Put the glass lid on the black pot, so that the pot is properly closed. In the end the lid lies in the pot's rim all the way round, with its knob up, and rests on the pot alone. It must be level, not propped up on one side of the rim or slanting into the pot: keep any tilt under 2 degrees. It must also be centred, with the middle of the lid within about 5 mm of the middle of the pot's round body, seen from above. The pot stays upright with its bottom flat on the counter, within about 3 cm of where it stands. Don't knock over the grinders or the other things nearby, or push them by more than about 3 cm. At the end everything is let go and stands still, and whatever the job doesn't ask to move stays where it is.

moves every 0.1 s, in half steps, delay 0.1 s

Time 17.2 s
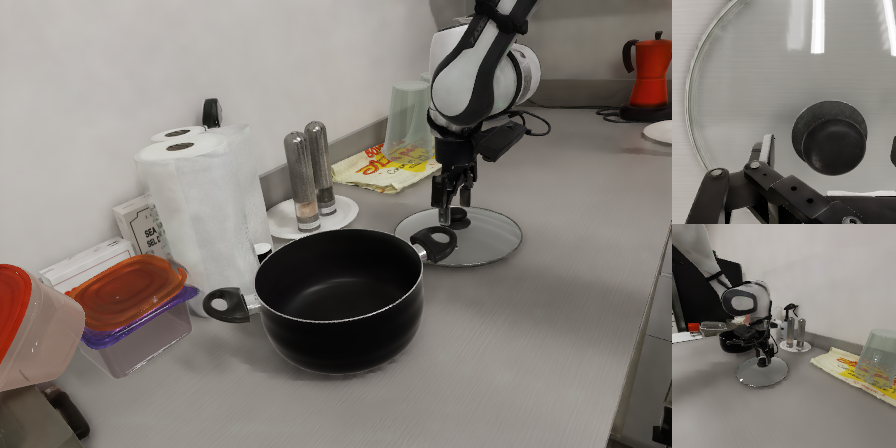C526 R544601444500600500437500422082e598460373

R500500500498500500460
R502500500498500498460
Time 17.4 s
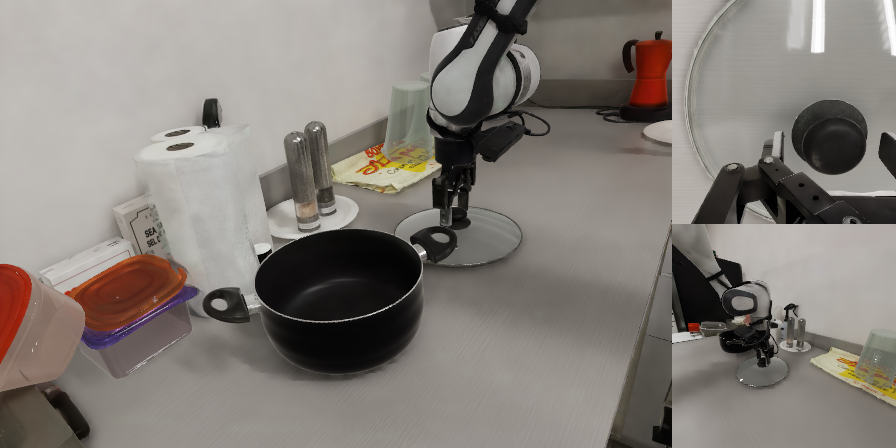C526 R544601444500600500437500422060e598461373

R502500498498500498460
R502500498498500498460
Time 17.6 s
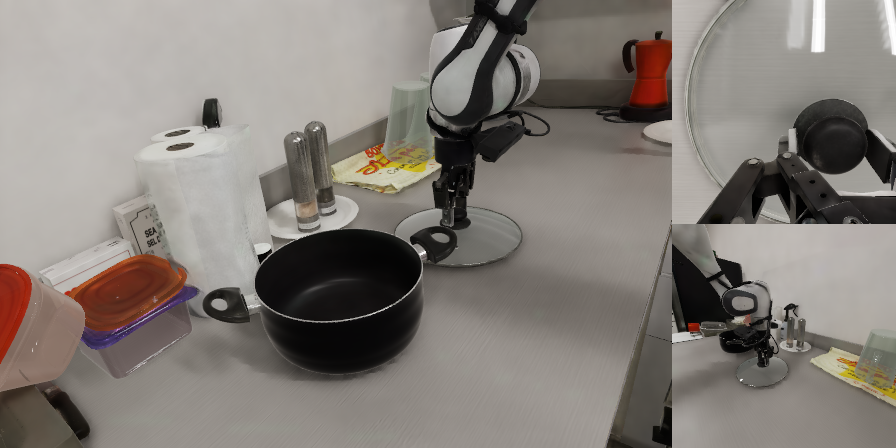C526 R543601444500600500437500422046e598461373

R502500498498500498460
R502500498498500498460
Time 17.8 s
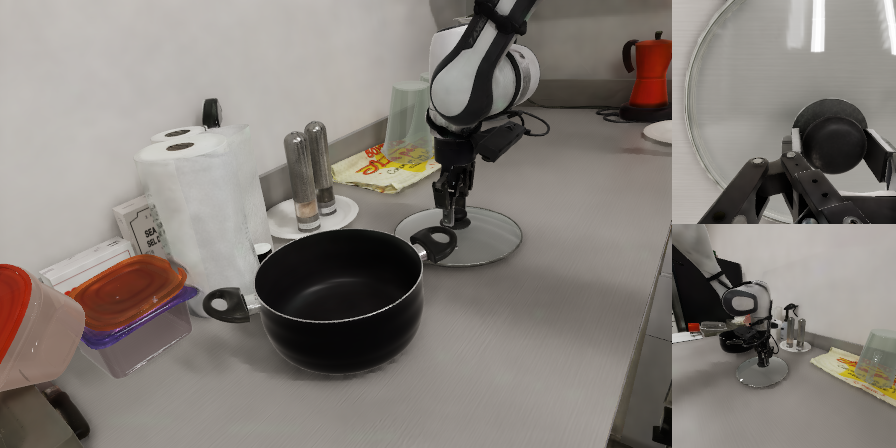C526 R543601444500600500437500422046e598461373

R502500498498500498460
hold
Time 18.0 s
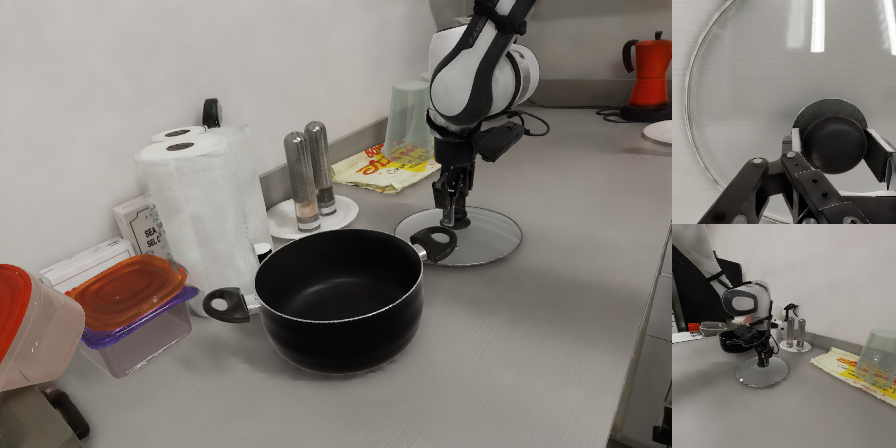C526 R543601444500600500437500422046e598461373

hold
hold
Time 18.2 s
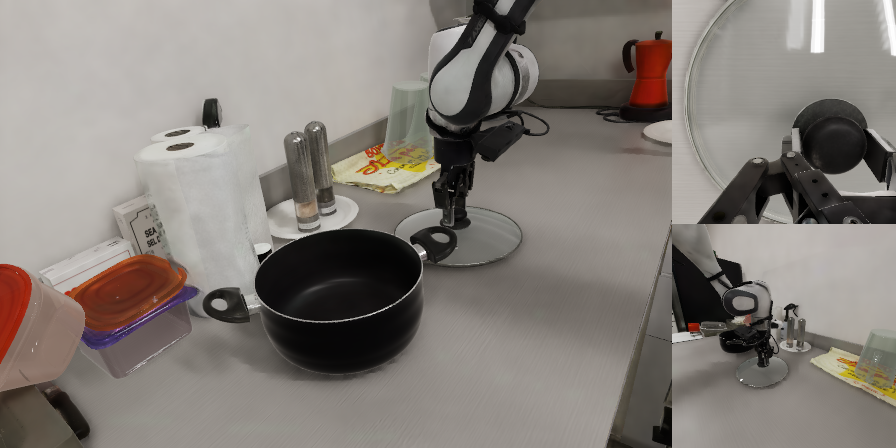C526 R543601444500600499437500422046e598461373

hold
hold
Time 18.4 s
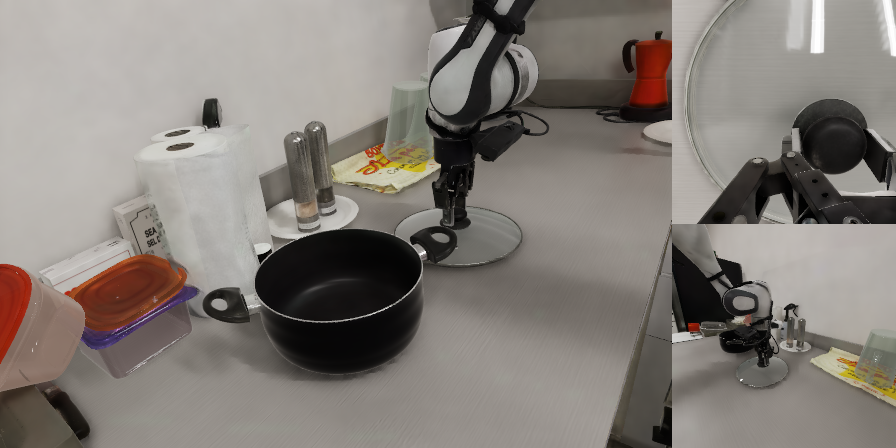C526 R544601444501600499438500422046e598461373

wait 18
R502480498
R502462498
R500428498
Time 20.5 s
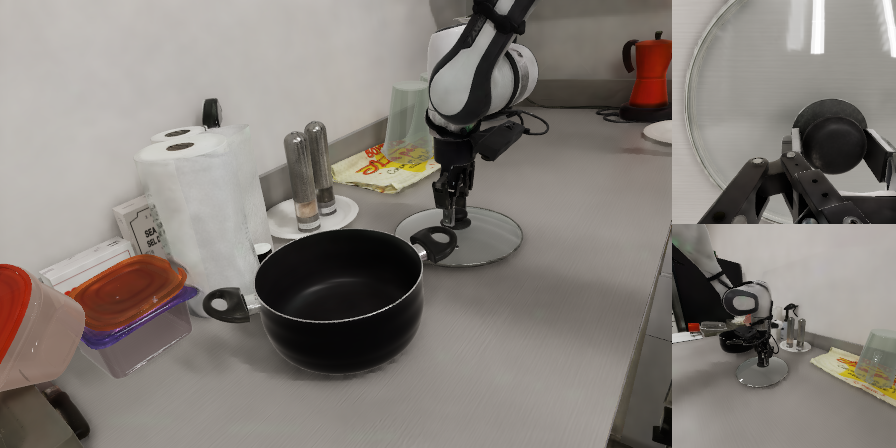C526 R544601444502600499438500422046e598461373

R498394500
R488352498
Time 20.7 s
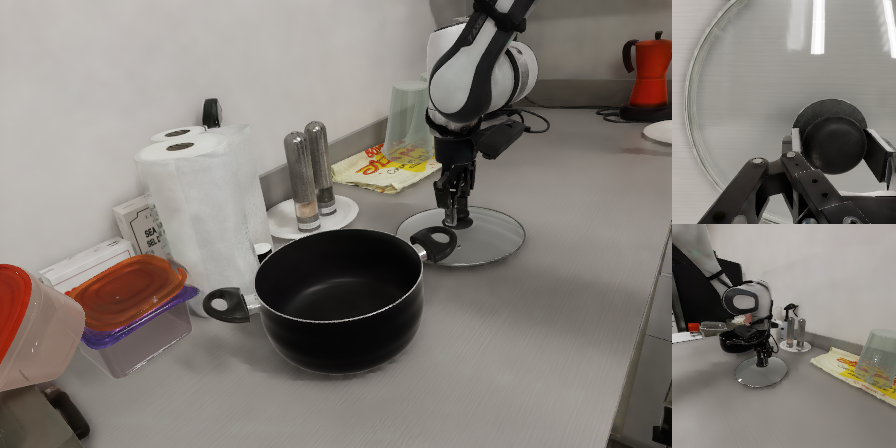C526 R545599443503600497438500422046e599459372

R483322494505502505490
R483352492505502505490
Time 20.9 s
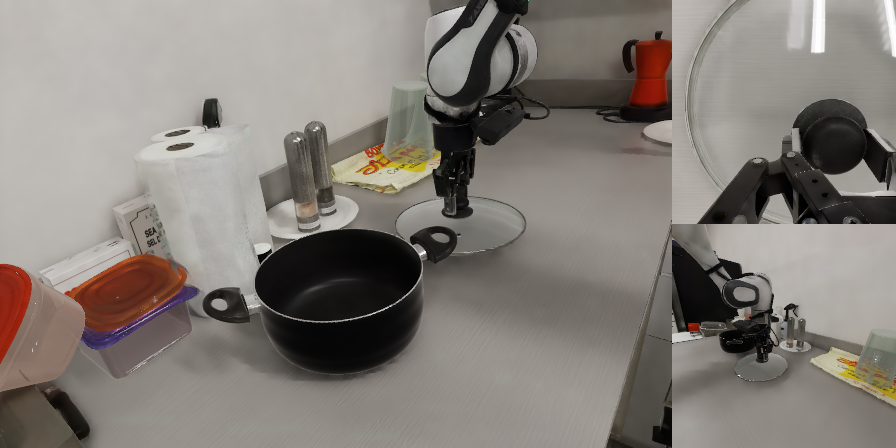C526 R544592443503600497438500422046e601457370

R471356472505502505490
R461364455503502504490
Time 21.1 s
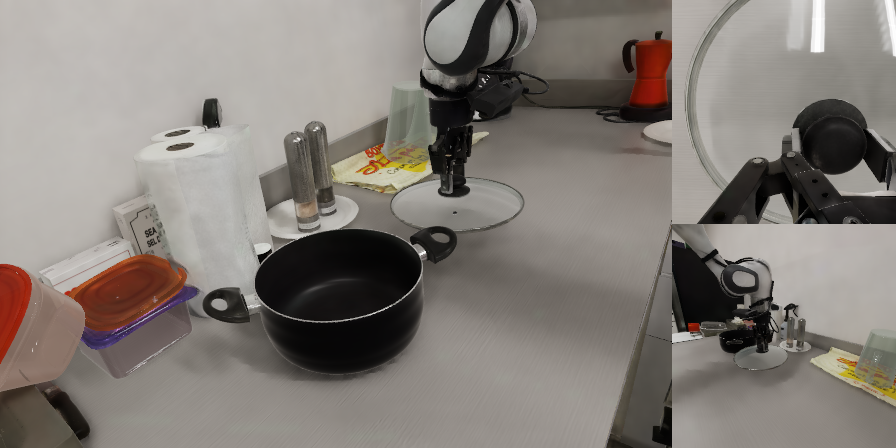C526 R542582443503600498438500422046e603452367

R447386441
R436402433503500504490
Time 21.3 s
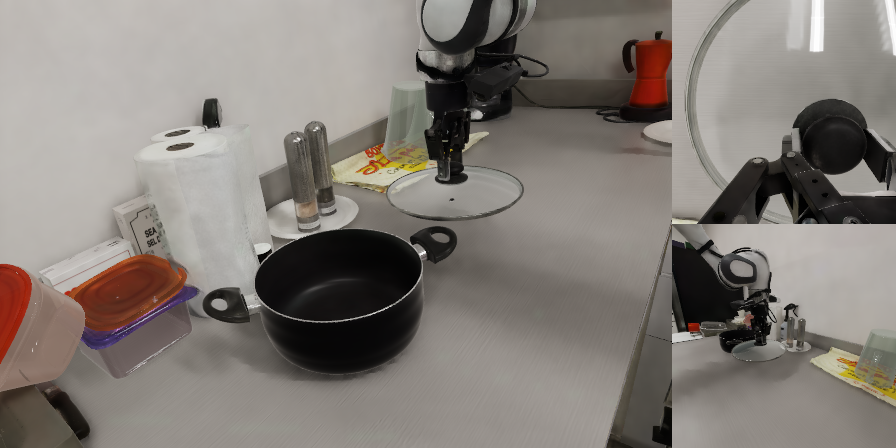C526 R540574440503600498438500422046e605449363

R432418431505500507490
R450440449503500506490
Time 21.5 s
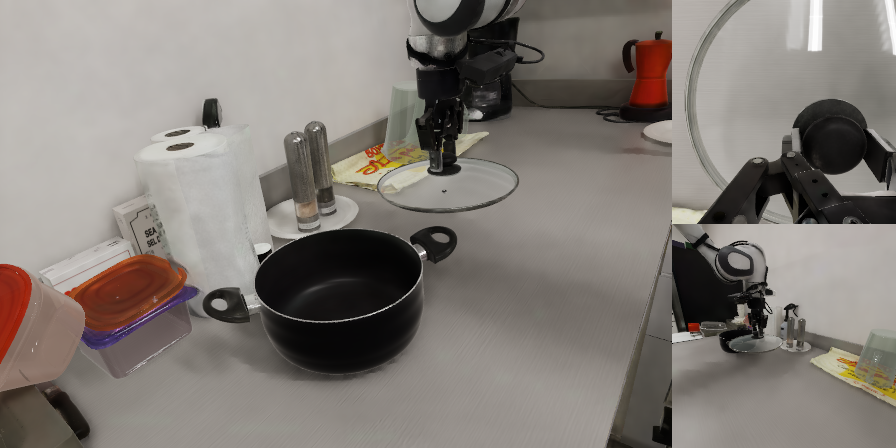C526 R534568433503600498438501422046e605446359

R450454449503502506490
R446462447503502504490
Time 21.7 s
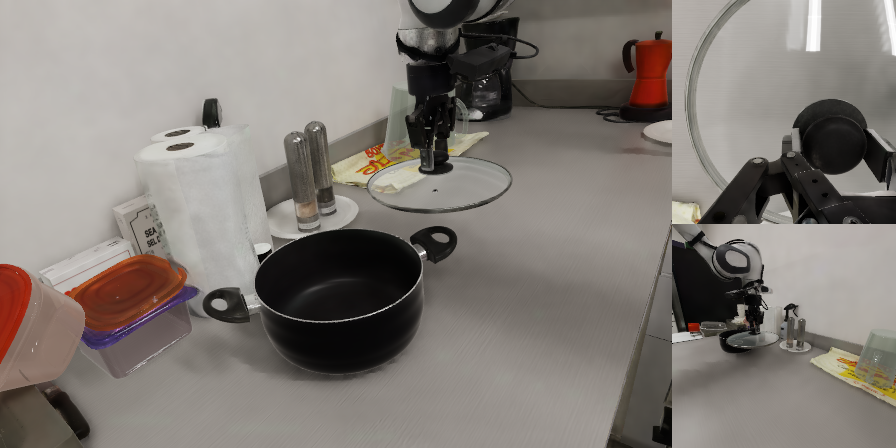C526 R531566429503600498438500422046e605445357

R437466440503502504490
R444466450503500506490
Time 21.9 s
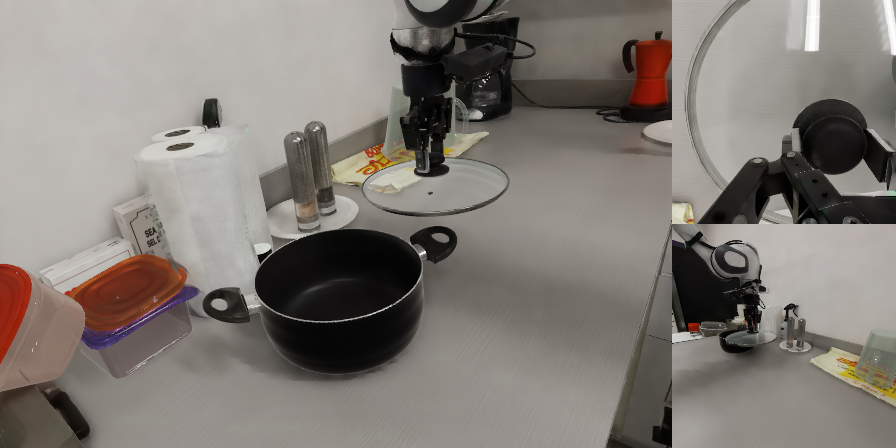C526 R529566426503600498438501422046e605445356

R440468446503500506490
R438470446503502506490
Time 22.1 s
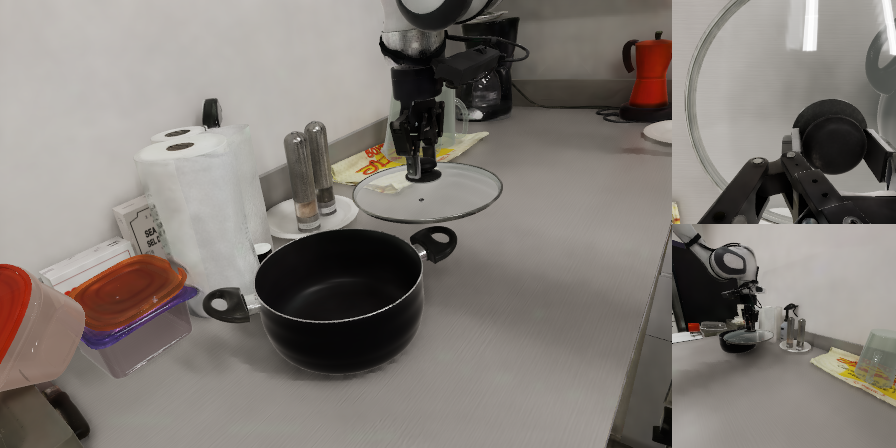C526 R524566420503600498438501422046e604445355

R431470439503502506490
R442472452503502506490
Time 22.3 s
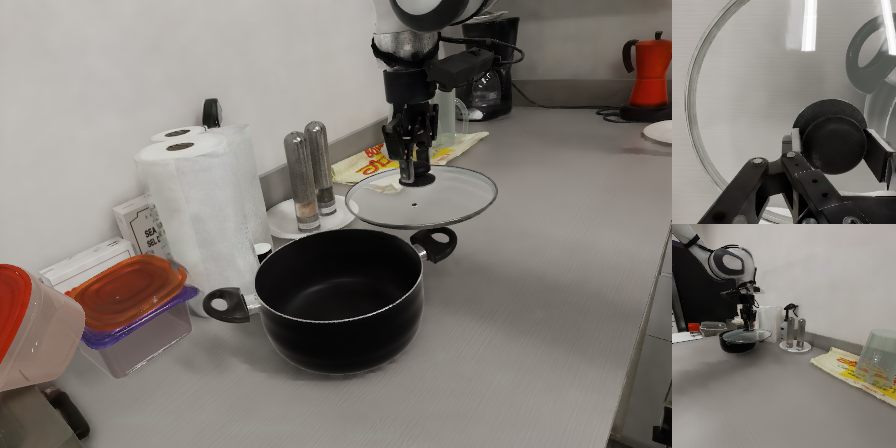C526 R521566417503600499438501422046e603445354

R438472450503500506490
R434474449503500506490
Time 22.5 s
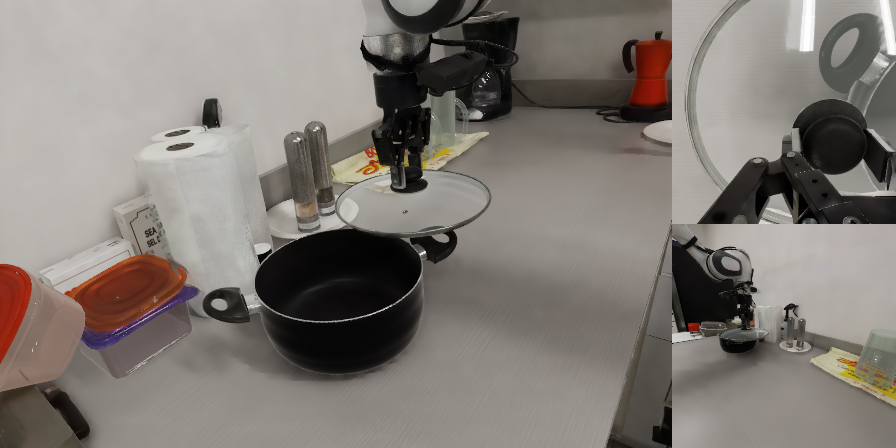C526 R518566412503600499438501422046e602445353

R424476444503500506490
R435476457501502506490
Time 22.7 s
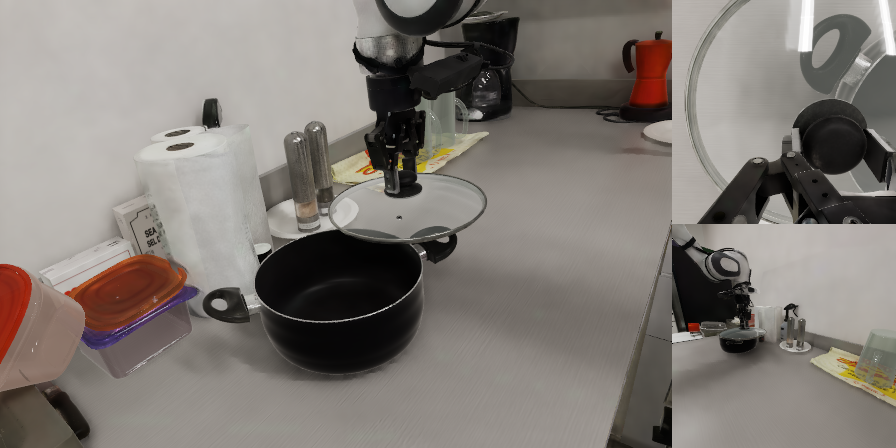C526 R515566408503600499438501422046e601445351

R427478454501502506490
R423480454501502506490
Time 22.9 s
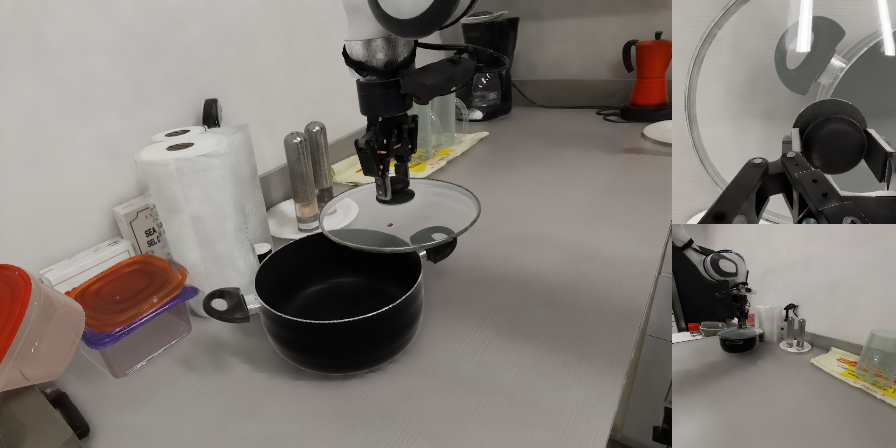C526 R511566403503600499438501422046e600445350

R414482447501502506490
R425482458501500506490
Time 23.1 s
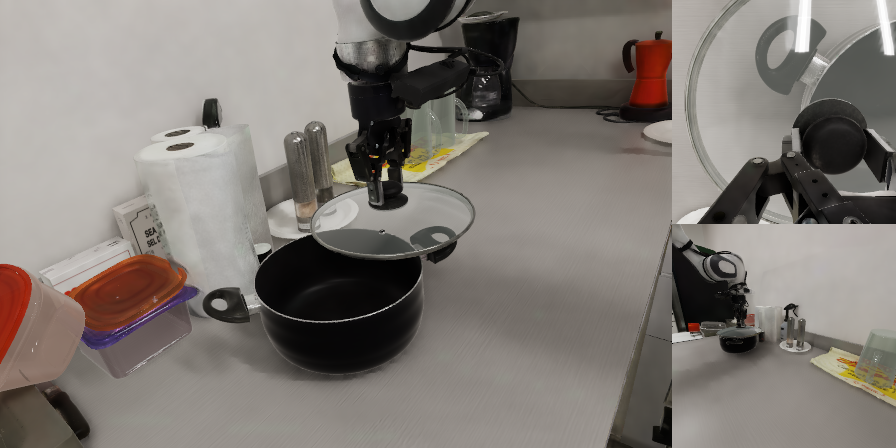C526 R507566398503600499438501422046e598446349

R423484458
R426486460
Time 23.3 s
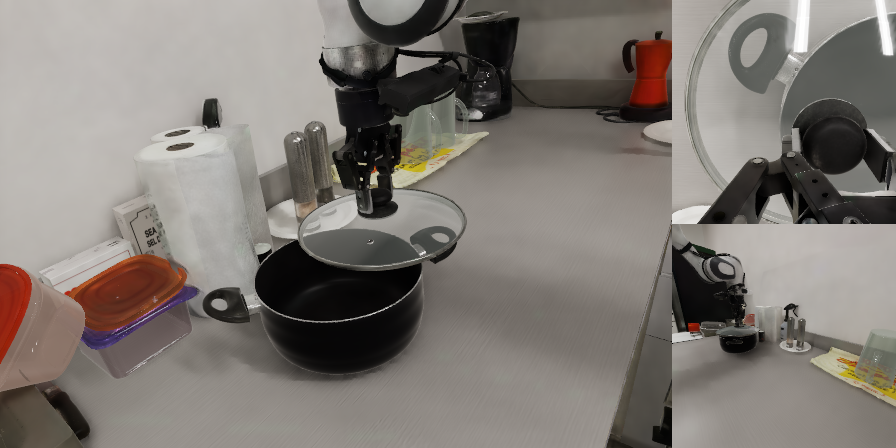C526 R503567394503600499438501422046e597447349

R428486463
R430486465
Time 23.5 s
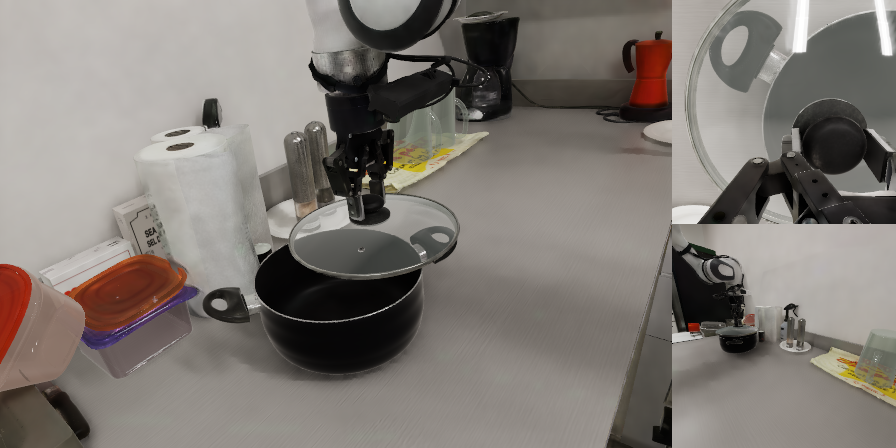C526 R500567391503600499438501422046e595447348

R441484474
R448486483
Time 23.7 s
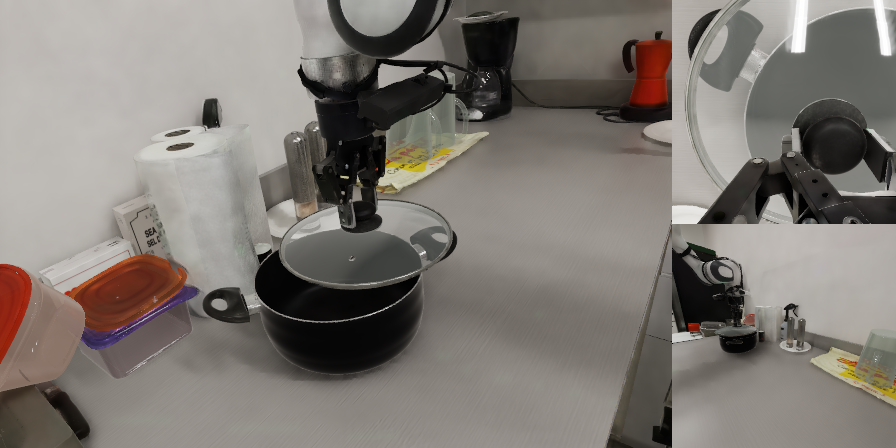C526 R497568387503600499438501421046e593448348

R453488488
R457490490
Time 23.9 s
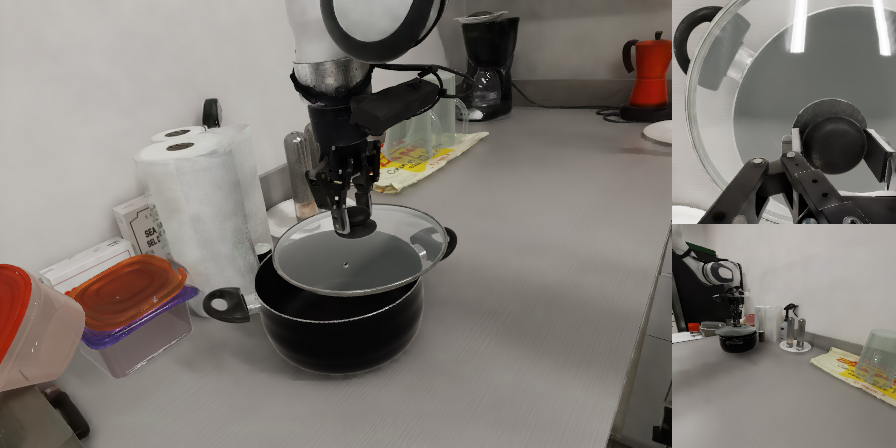C526 R496569386503600499438502422046e593449347

R457490490
R457490490501502506490
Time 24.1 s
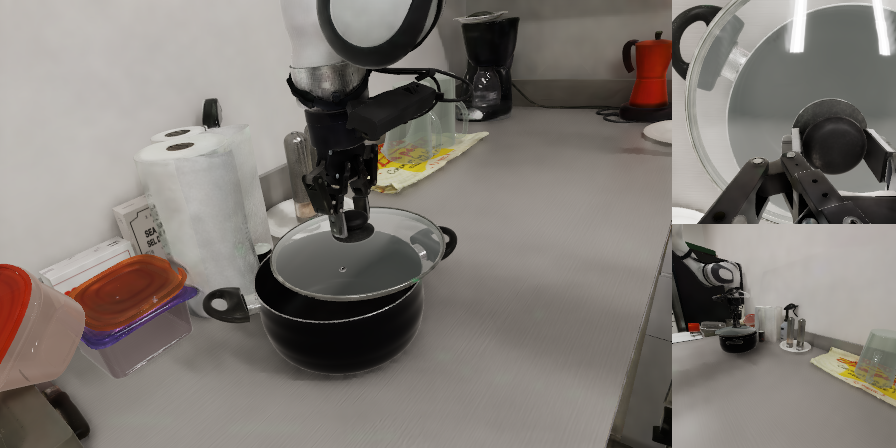C526 R494570385504600499438502422046e591450347

R457488490501502506490
R457488490501502506490
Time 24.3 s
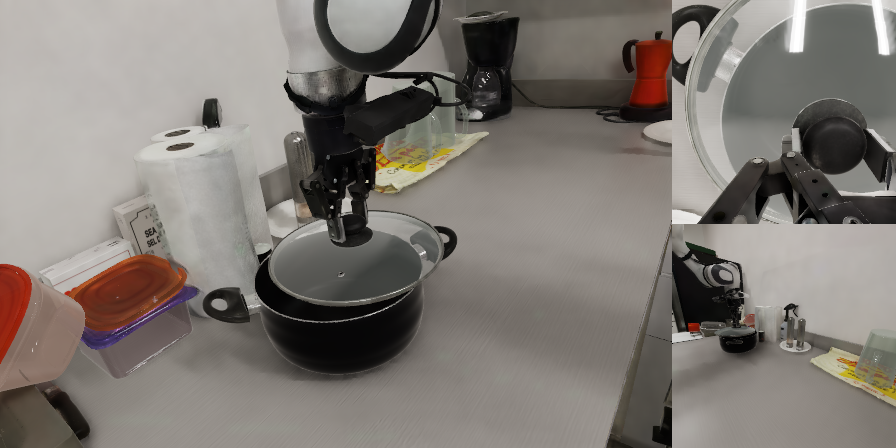C526 R494571384504600500438502422046e591451347

R459486493501500508490
R460482497501500508490
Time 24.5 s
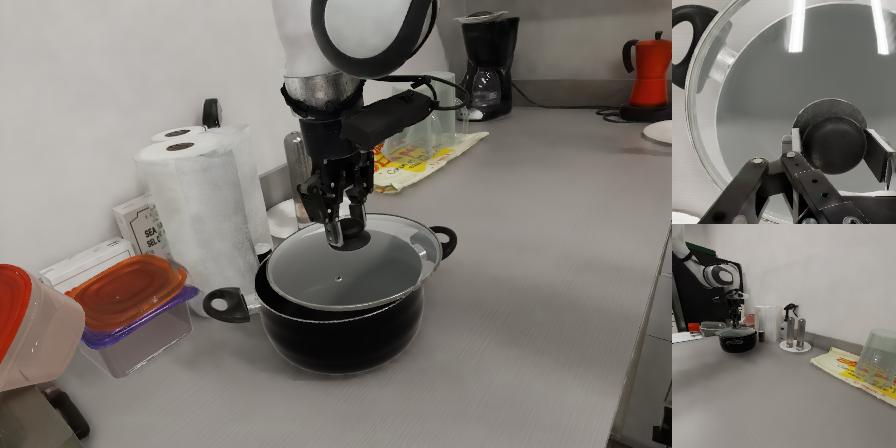C526 R493572383504600500438502422046e590451347

R464480499501500508490
R466476502501500508490
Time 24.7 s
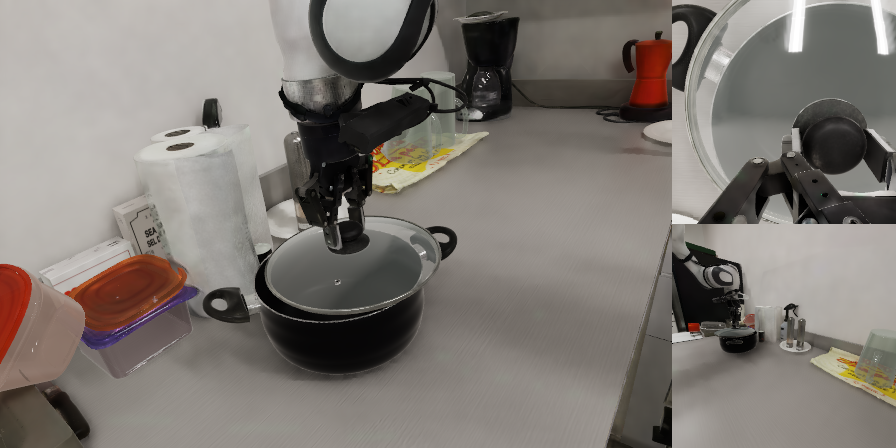C526 R493572383504600499438502422046e590451347

R467476502501500508490
R467476502501502508490
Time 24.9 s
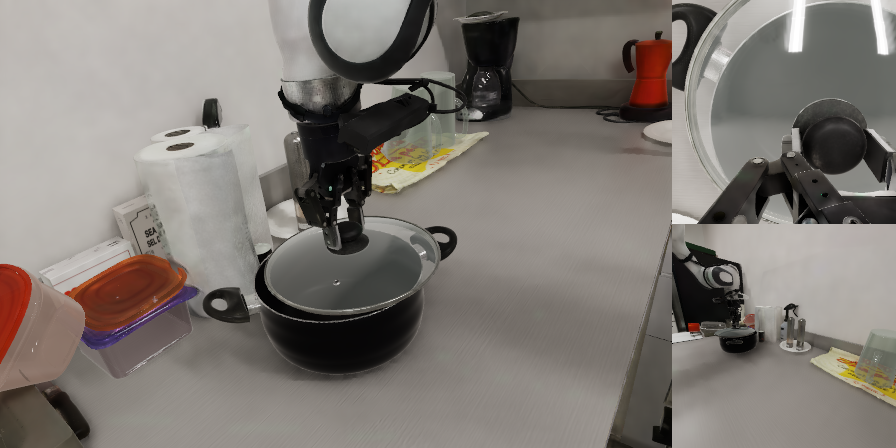C526 R492572383504600500438502422046e589451347

R467476502501502508490
R471480502501500508490
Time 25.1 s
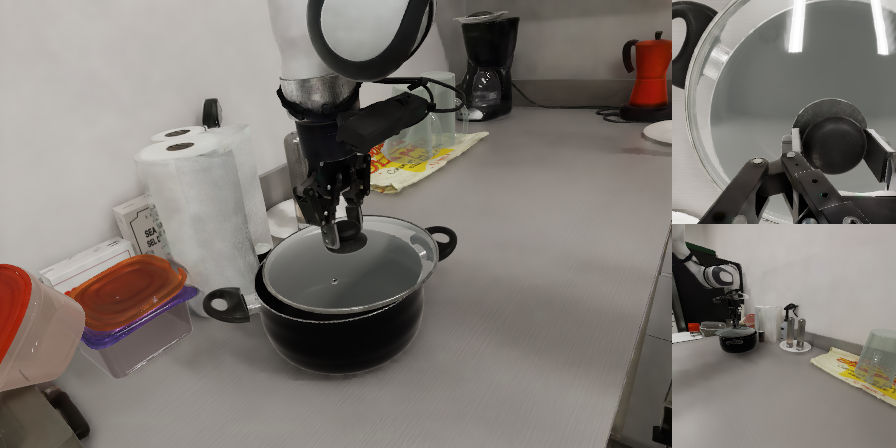C526 R492571383503600500438502422046e589451347

R480486499
R488494498
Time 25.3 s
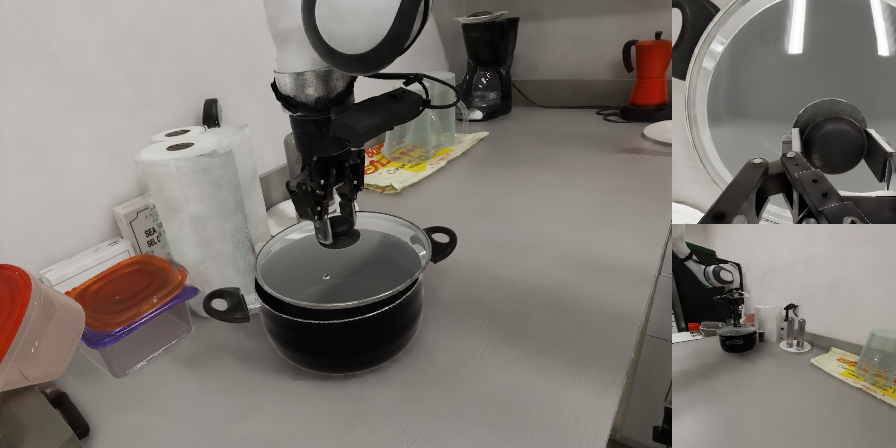C526 R489569383501600500438501422046e589451347

R496500499
hold
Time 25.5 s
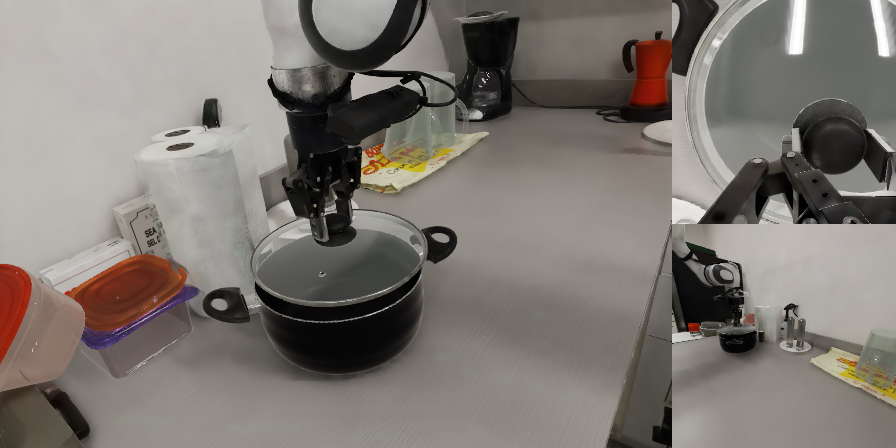C526 R488569383501600501438501422046e589451347

hold
hold
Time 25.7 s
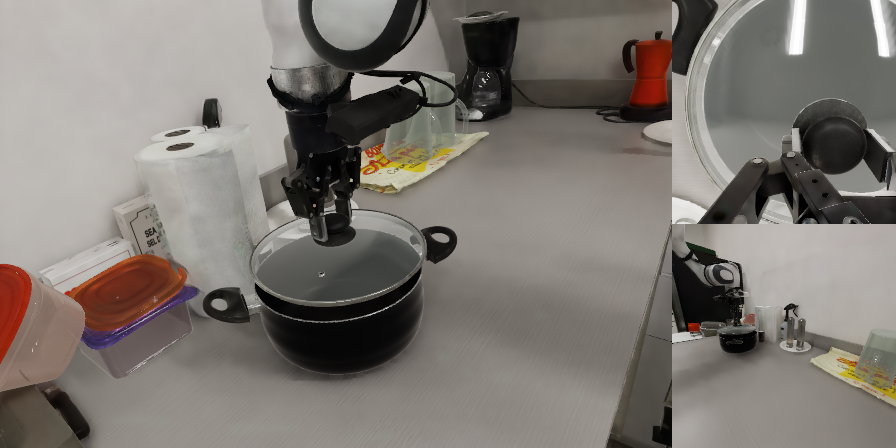C526 R488569383501600501438501422046e589451347

hold
hold
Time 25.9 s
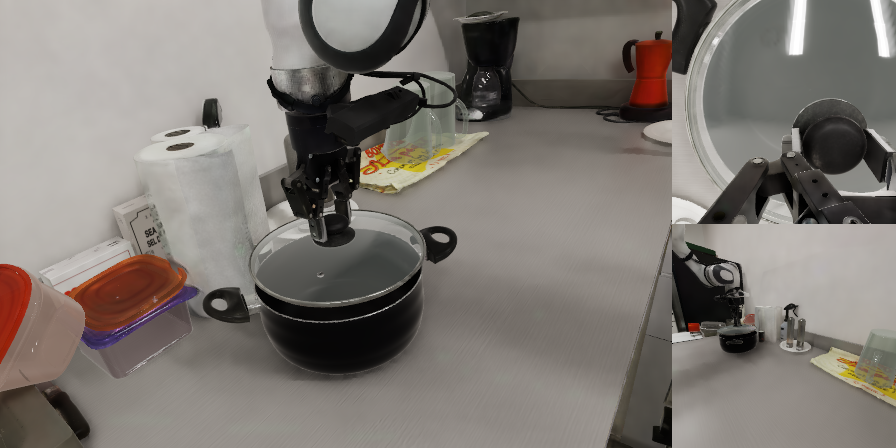C526 R488569383501600501438501422046e589452347

hold
hold
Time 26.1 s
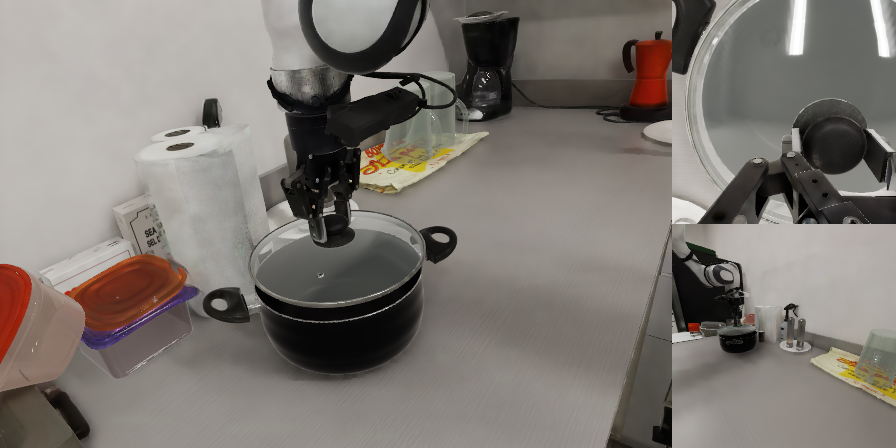C526 R488569383500600501438501422046e589452347

R502508502
R499516506
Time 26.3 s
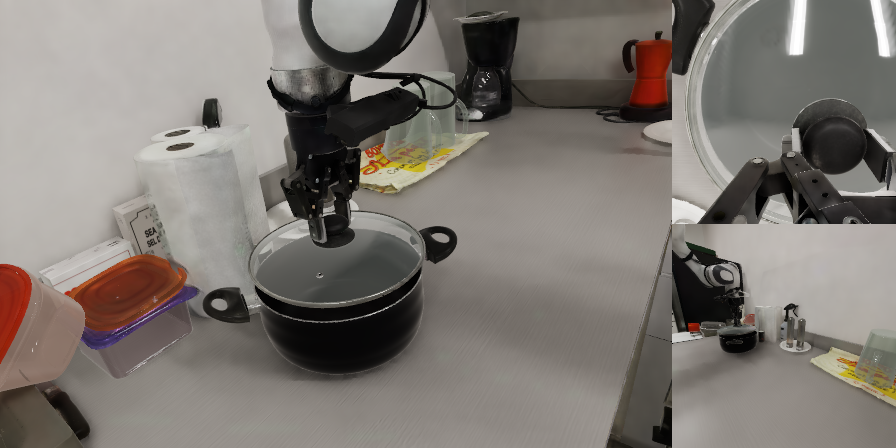C526 R488569383500600500437500422046e589452347

R497516506
R497520506
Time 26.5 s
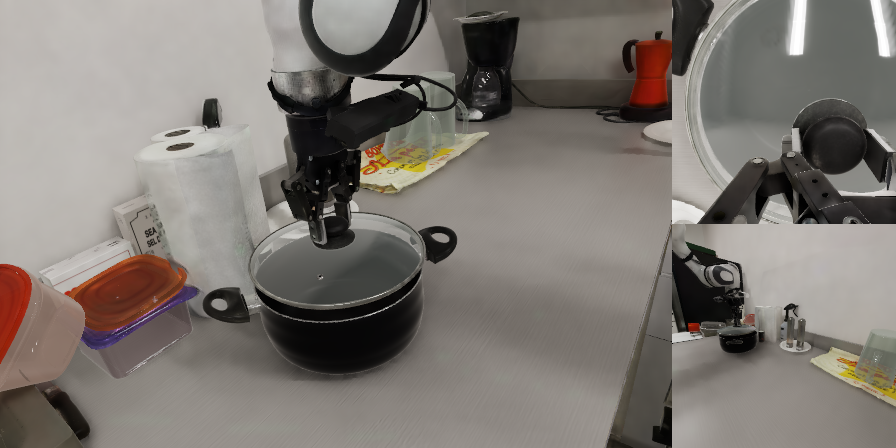C526 R488571383500600500437500422046e589452347

R497520506
R497514506
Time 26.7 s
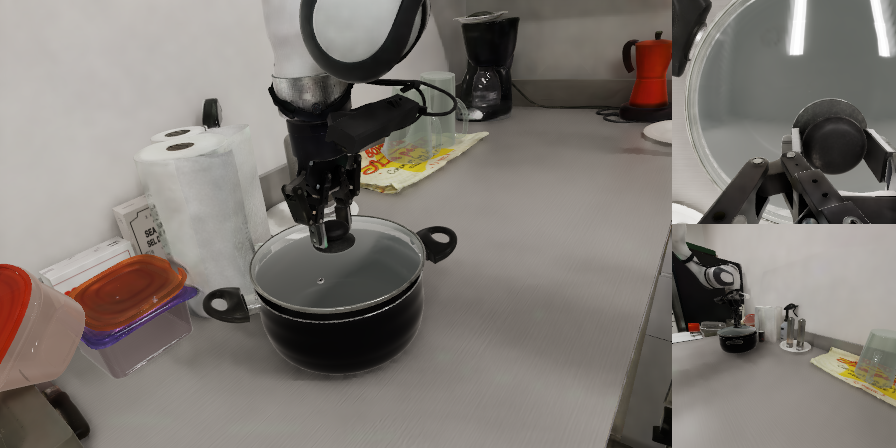C526 R488572383500600500437500422046e588453348

R499514506
R499512506
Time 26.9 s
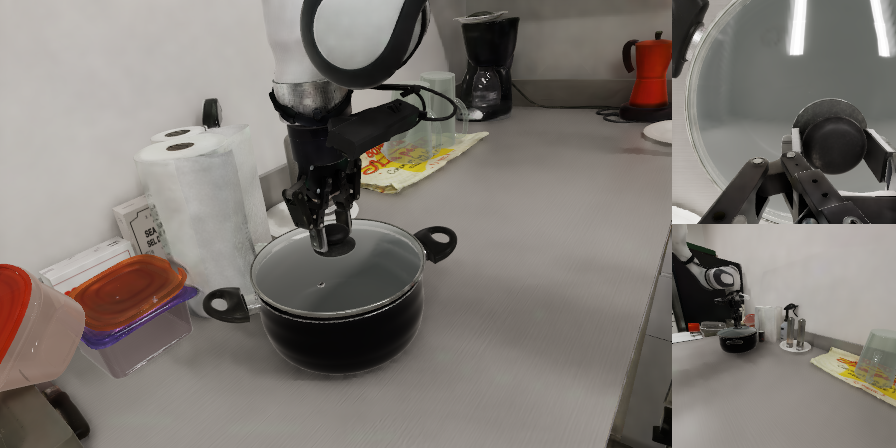C526 R488573383500600500437500422046e588453348

R499510506
R499508506
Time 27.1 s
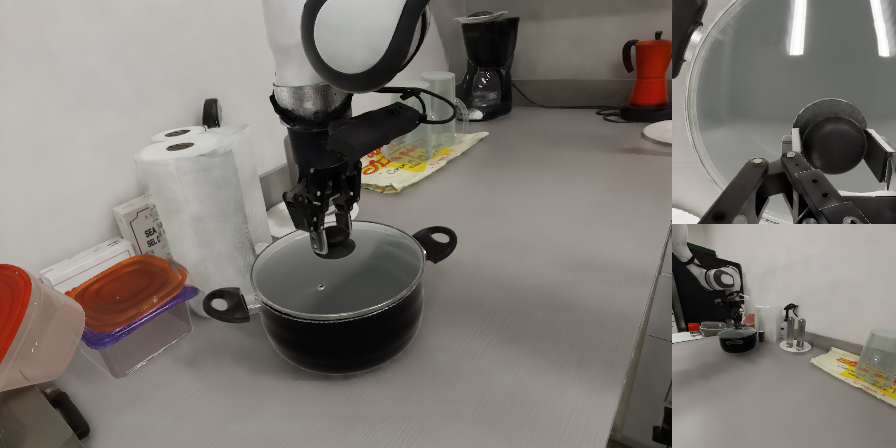C526 R488574383500600500437500422046e587453348

R499506506
R499504506
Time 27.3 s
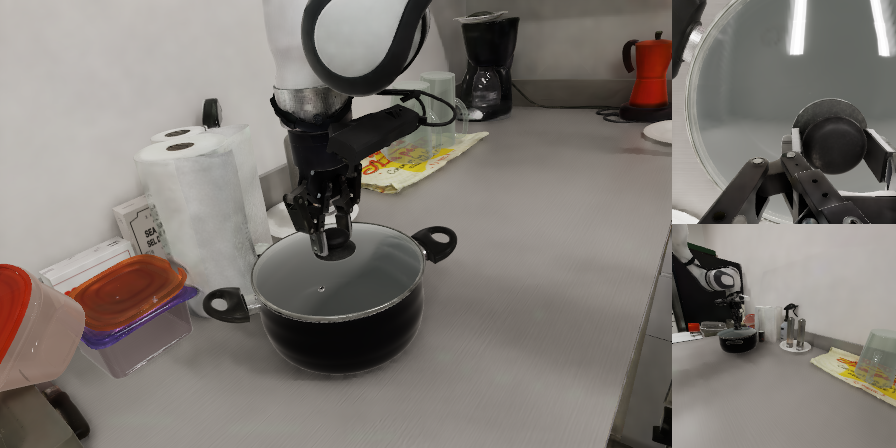C526 R488574383500600500437500422046e587454348

R499506506
R499506506
R499508506
R499508506
R499510506
R499510506
R499510506
R499510506
R499510506
R499508504
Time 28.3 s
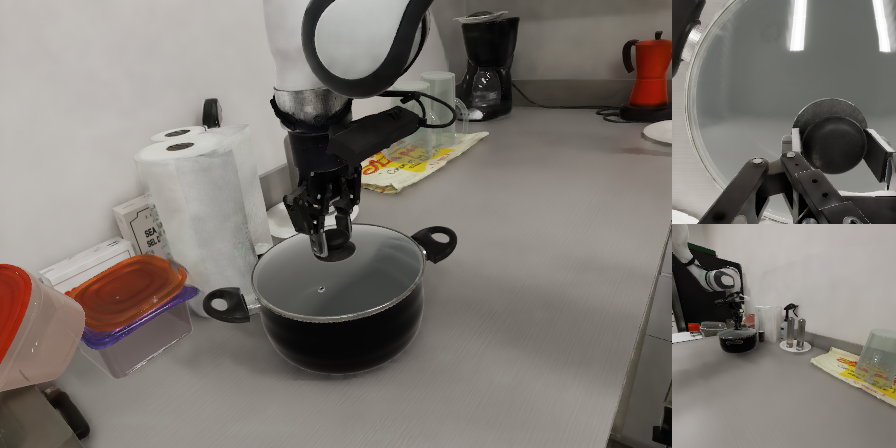C526 R488575383500600500437500422046e587454348

R501508504
R501508504
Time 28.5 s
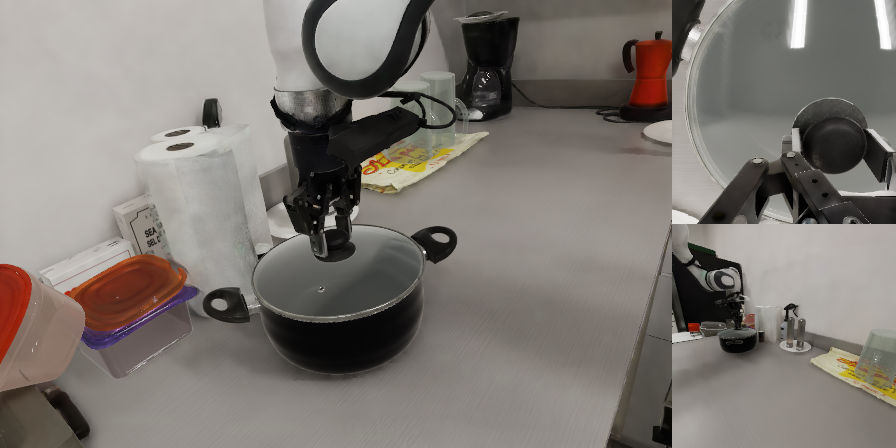C526 R488575384500600500437500422046e587454348

R500504500
hold
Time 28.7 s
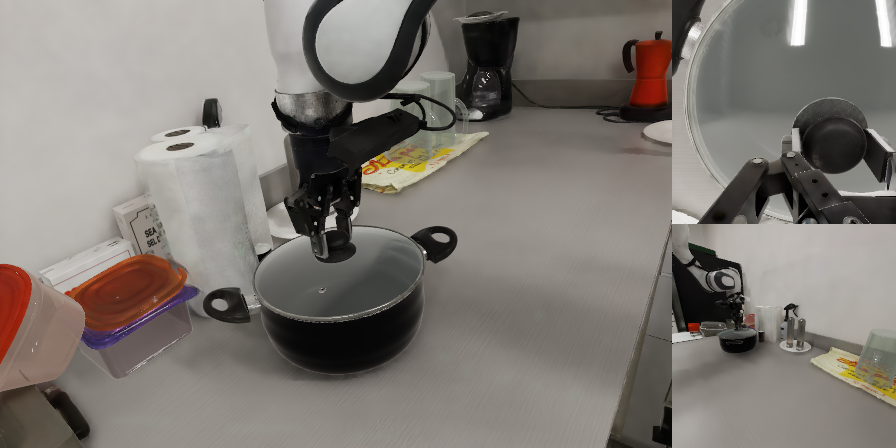C526 R488576384500600500437500422046e587454348

hold
R500502500498500498538
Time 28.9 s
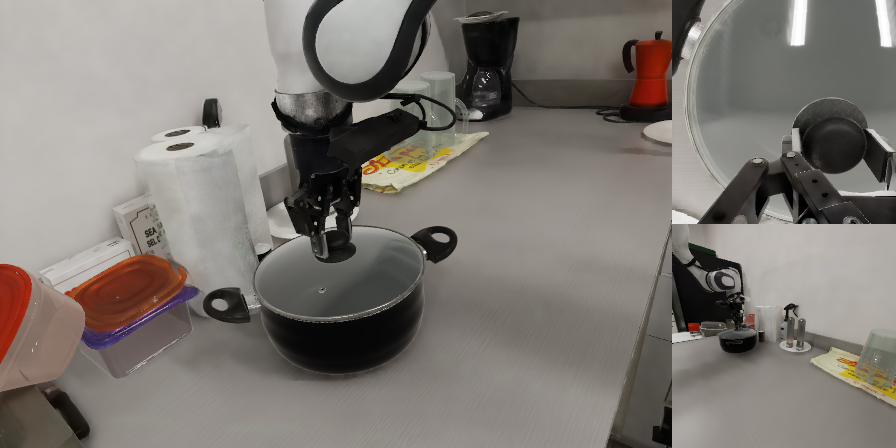C526 R488576384500600500437500422046e587454348

R500502500498500498538
R500502500498500498538
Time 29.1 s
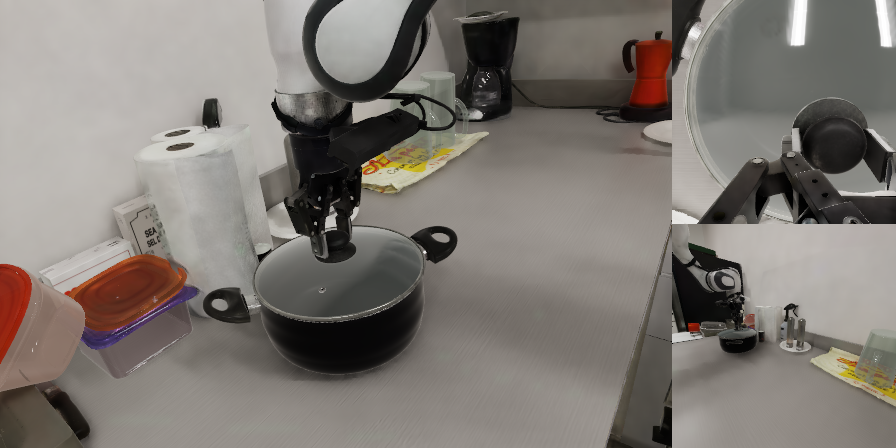C526 R487576384500600500438500422053e587454348

R502502498498500498530
R504504497498502498521
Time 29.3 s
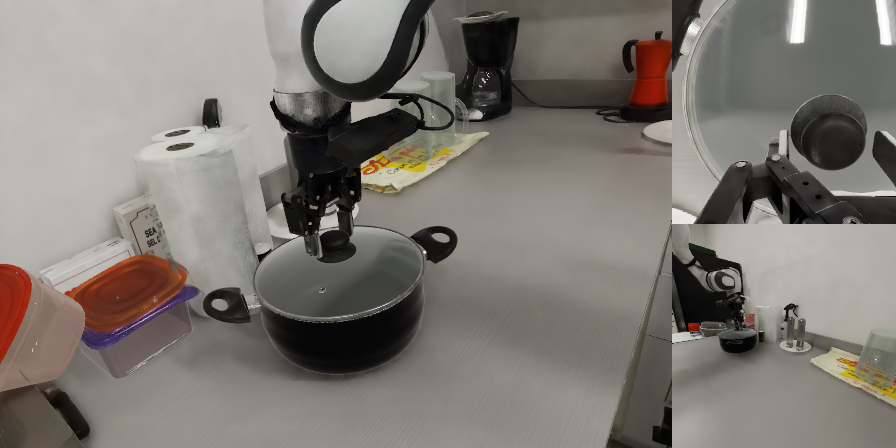C526 R487576384499600500438500422067e586454349

R506502497498502498512
R504500497
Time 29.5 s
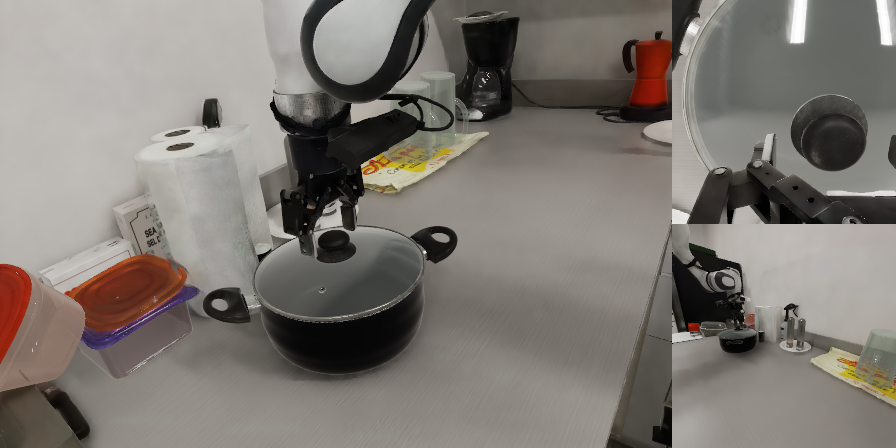C526 R487576384500600500438500422082e586455349

R504498497
hold
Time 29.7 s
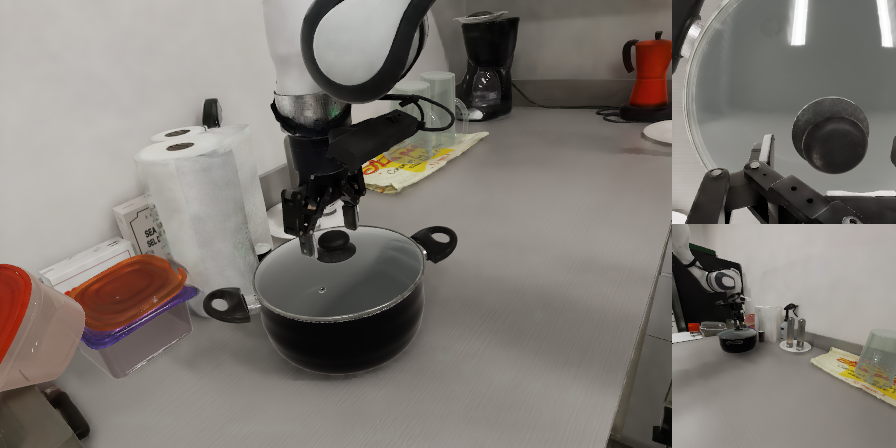C526 R488576384500600500438500422083e586455349

hold
hold
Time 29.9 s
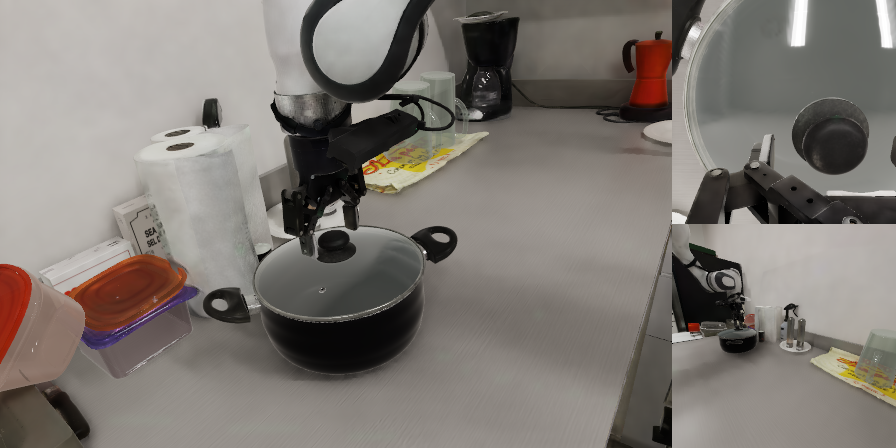C526 R488576384500600500437500422083e586455349

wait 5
R500484498
R500468500
R502438500
R502414500
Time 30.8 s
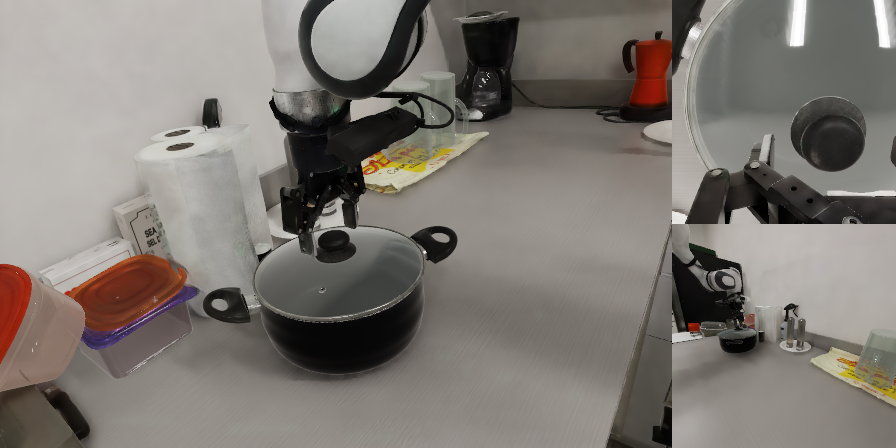C526 R487574384501600500437500422083e587454348

R504384499
R504364499
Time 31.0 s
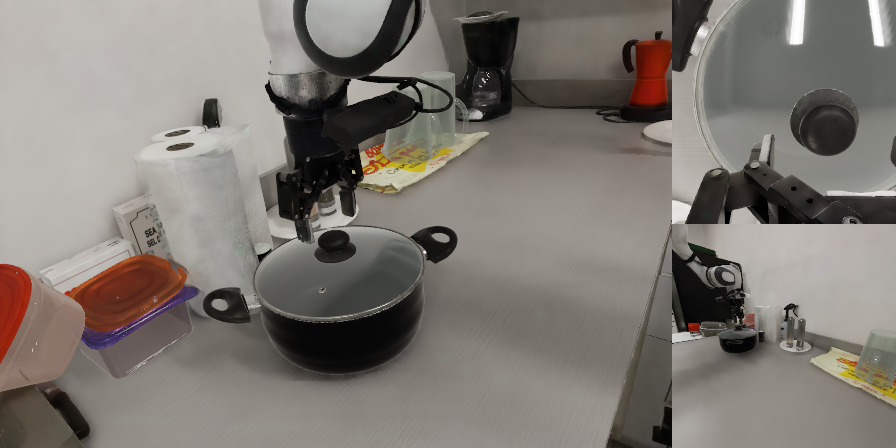C526 R487569384501600500437500422083e589452348

R506396497
R506436499
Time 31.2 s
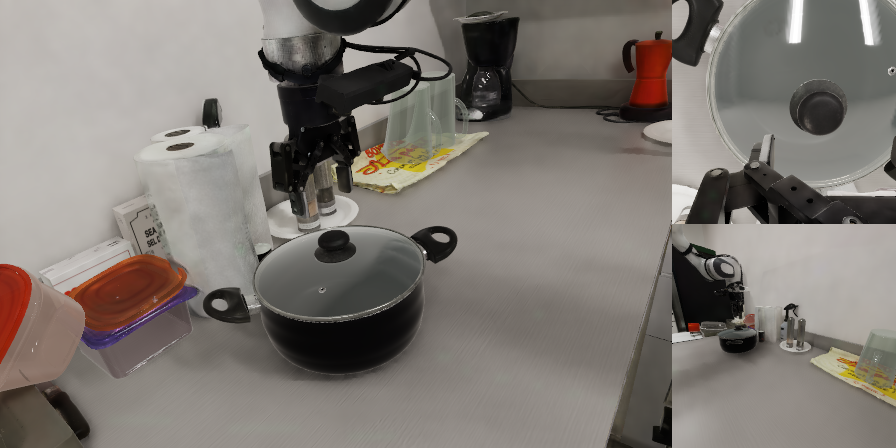C526 R487559384501600500437500422083e591449346

R506478499
R504504501
